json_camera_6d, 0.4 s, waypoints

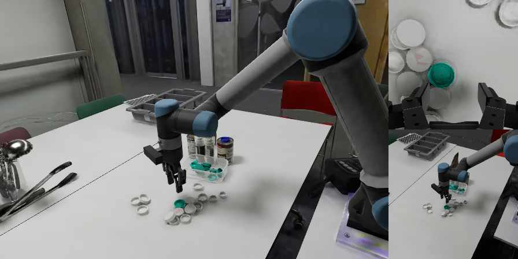R -68 192 885, 6 91 41, -55 -31 77, 52. Camera 617, -6 -91 -41
{"arm": {"position": [-0.068, 0.192, 0.885], "rotation": [-0.831, 0.270, -0.486, -0.553, -0.312, 0.772], "gripper": 0.052}}

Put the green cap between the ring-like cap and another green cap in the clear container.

{"arm": {"position": [-0.067, 0.195, 0.886], "rotation": [-0.831, 0.274, -0.485, -0.553, -0.307, 0.774], "gripper": 0.052}}
